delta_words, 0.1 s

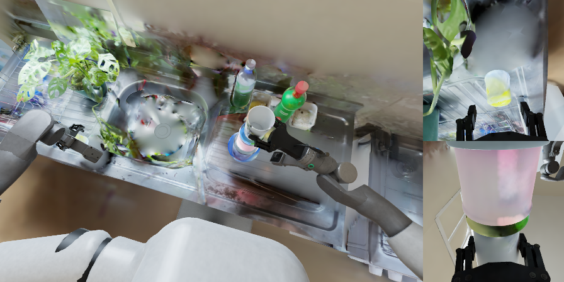R 130 526 212, -86 -17 48, -48 0 -88, 62. L -506 712 243, -32 93 20, -52 0 -85, 67. Camera 923, 0 95 31, 100 0 0

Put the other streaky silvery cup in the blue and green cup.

R down 4 near 1 tipaway 0 close 42 L right 0 tipaway 0 open 1
